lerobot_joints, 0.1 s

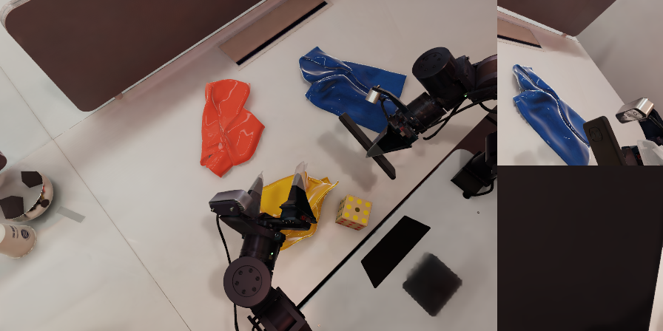R joints 33 66 42 -26 -31 39, 203 -65 140, 15 73 -66, 15 -68 -72, 76. L joints 1 54 19 33 57 -42, 266 160 221, 55 -83 -4, -56 -40 73, 88. Camera 168 316 743, 28 -25 -93, -66 -75 0
{"right_j1.pos": 32.6, "right_j2.pos": 65.6, "right_j3.pos": 42.2, "right_j4.pos": -26.2, "right_j5.pos": -31.1, "right_j6.pos": 39.4, "right_grip.pos": 86, "left_j1.pos": 1.2, "left_j2.pos": 53.8, "left_j3.pos": 18.8, "left_j4.pos": 32.7, "left_j5.pos": 57.3, "left_j6.pos": -42.1, "left_grip.pos": 100}

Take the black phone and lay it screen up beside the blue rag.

{"right_j1.pos": 37.2, "right_j2.pos": 70.3, "right_j3.pos": 47.9, "right_j4.pos": -40.9, "right_j5.pos": -20.2, "right_j6.pos": 31.9, "right_grip.pos": 40, "left_j1.pos": 1.3, "left_j2.pos": 54.1, "left_j3.pos": 18.9, "left_j4.pos": 31.8, "left_j5.pos": 56.8, "left_j6.pos": -41.3, "left_grip.pos": 100}
